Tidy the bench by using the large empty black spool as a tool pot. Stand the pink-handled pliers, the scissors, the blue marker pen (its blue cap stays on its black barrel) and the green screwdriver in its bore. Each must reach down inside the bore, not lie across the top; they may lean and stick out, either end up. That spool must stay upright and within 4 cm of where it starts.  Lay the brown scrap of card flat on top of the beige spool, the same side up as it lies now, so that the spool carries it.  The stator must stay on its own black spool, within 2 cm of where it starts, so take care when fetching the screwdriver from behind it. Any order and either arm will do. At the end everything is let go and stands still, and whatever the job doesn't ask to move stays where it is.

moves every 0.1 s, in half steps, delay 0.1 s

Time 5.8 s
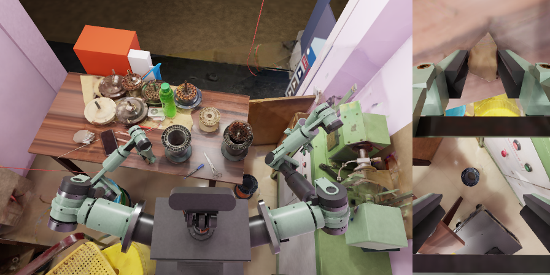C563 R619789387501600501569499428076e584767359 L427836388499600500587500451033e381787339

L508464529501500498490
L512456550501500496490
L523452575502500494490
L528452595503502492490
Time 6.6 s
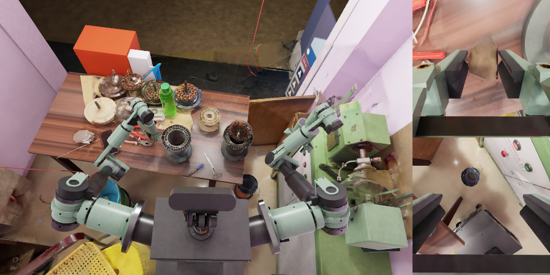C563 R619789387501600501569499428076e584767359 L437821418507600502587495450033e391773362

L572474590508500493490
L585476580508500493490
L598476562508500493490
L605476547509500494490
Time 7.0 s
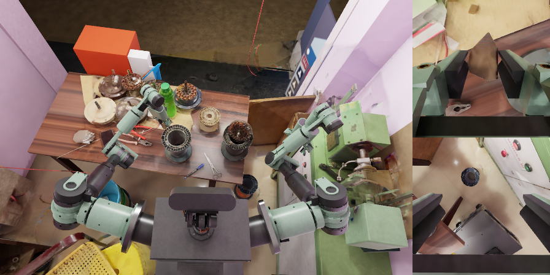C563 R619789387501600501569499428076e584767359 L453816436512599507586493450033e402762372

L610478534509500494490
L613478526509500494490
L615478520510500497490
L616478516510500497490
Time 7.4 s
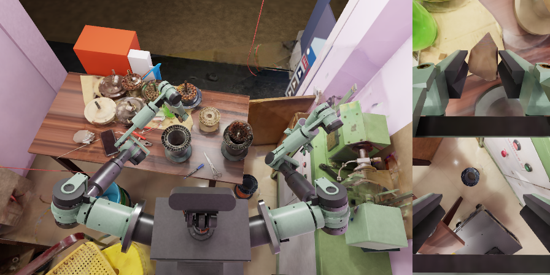C563 R619789387501600501569499428076e584767359 L477812443516598513586493450033e418755375

L617478511510500497490
L616478510510500497490
L601480506510500497490e557452501
L588482504508500499490e547454501
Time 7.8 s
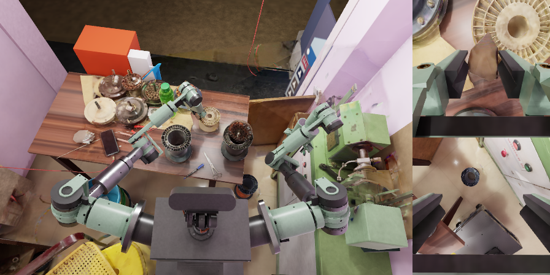C563 R619789387501600501569499428076e584767359 L501807446518596520587495450033e434746375

L559488505506500499490
L539490502
L517496501
L506498502
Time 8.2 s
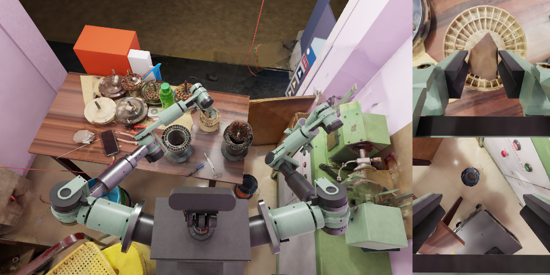C563 R619789387501600501569499428076e584767359 L512805446518595524587496450033e441740374

L502500501
hold
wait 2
L505510504
L508520509
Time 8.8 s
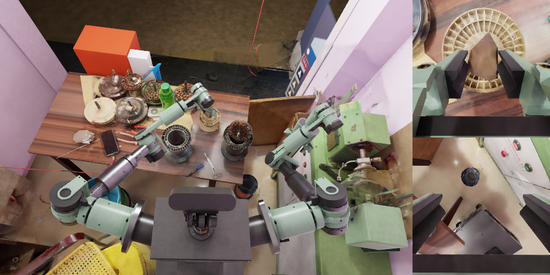C563 R619789387501600501569499428076e584767359 L513806447518595524587496451033e442739374

L513526510
L514528511503500500490
L508522506e502494501
L502516501e496494505
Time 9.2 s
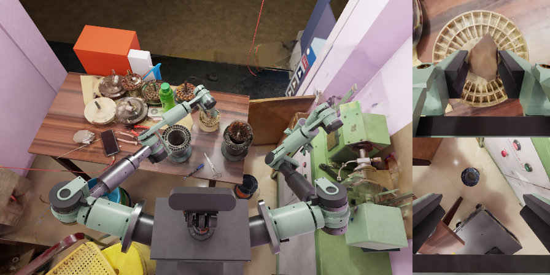C563 R619789387501600501569499428076e584767359 L515811449518595525587496451033e445737373

L498510503500500500514
L500502500500500500513
L500500500500500500511
hold
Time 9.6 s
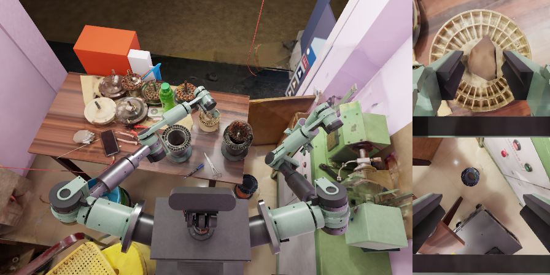C563 R619789387501600501569499428076e584767359 L516812449518595525587496450042e445737373

hold
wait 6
L496488495
L494474491
L492472471503500500500
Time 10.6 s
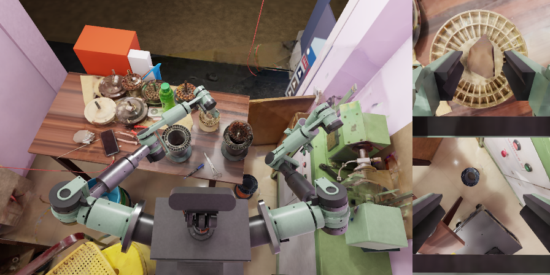C563 R619789387501600501569499428076e584767359 L516810448519595525587496450043e443738374

L490474454507502498500
L490492427511504496496e423570499
L493510404515506494500e420580487
L493518391518508493494
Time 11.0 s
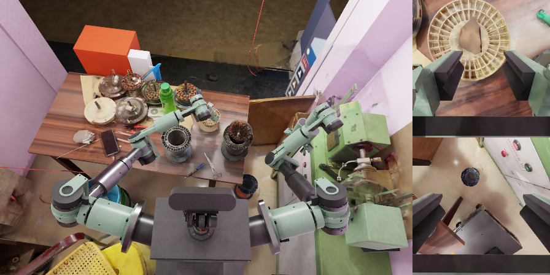C563 R619789387501600501569499428076e584767359 L515805436522592532586497449042e432749373

L497518382518506493500
L501520380520508493495
L504522380522508491500e455568450
L489530383518510489494e437566447
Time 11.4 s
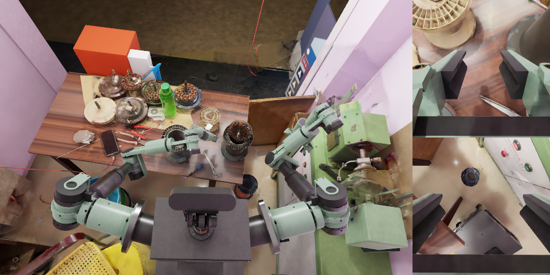C563 R619789387501600501569499428076e584767359 L515808410530585544583500444035e419768363

L474532389520512487500
L453536396519512485495
L438542403521516483500
L422542411518514483500
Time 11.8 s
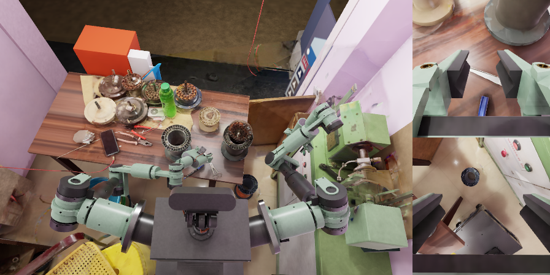C563 R619789387501600501569499428076e584767359 L509814387544573553577500436029e400781349

L413540416517514485500
L407538424515514487500
L404536424513516487500
L413530433509514492500e357472401
